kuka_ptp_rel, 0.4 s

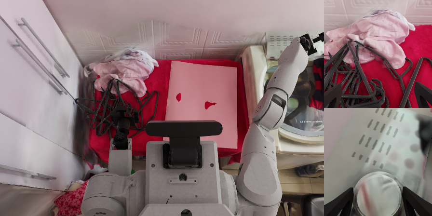R joints -50 -19 -29 33 -27 -22 -34, 785 -728 168, 46 -60 -65, -88 -38 -27, 61. L joints -32 3 3 -125 4 26 1, 440 246 133, 92 0 -39, 0 -100 0, 89. Camera -14 39 1339, 35 2 -94, 0 -100 -2

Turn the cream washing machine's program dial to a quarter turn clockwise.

R: PTP_REL {A1 -7.92, A2 -0.76, A3 -2.97, A4 -12.34, A5 -1.14, A6 11.68, A7 -7.40}
R: GRIP(90.0)
